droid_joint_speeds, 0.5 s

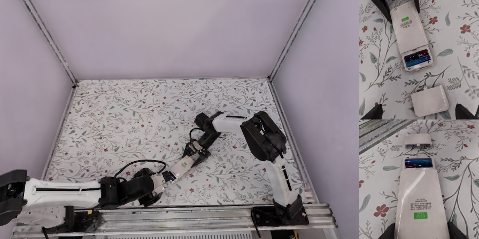R joints 35 133 85 -49 -56 -98, 235 -58 20, -53 64 -56, 77 64 1, 54. L joints -76 83 36 -7 -17 -2, 124 82 67, 42 -49 -77, -89 -40 -23, 79. Camera -116 -2 889, 55 -2 -83, -3 -100 1

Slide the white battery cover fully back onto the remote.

[0.00, 0.00, 0.00, 0.00, 0.00, 0.00, 0.85, -0.08, 0.24, -0.29, 0.58, -0.06, -0.22, 0.12]
